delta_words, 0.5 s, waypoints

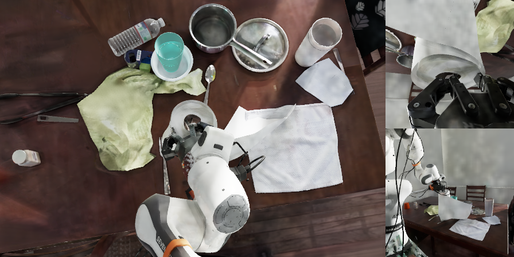R -29 910 157, -28 77 57, -90 0 -43, 32. Camera 1195, 0 99 17, 100 0 0

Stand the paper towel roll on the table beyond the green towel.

R up 183 near 1 tipaway 0 close 32
